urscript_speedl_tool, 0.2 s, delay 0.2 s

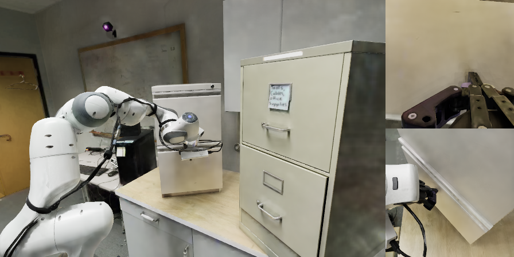R -34 432 1067, -4 81 59, -99 4 -12, 0. Camera 698, -1 23 97, 100 5 0

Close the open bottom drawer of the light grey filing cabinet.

speedl(in_tool([-0.008, 0.002, 0.005, -0.01, 0.03, -0.01]), a=5)
rq_move(255)
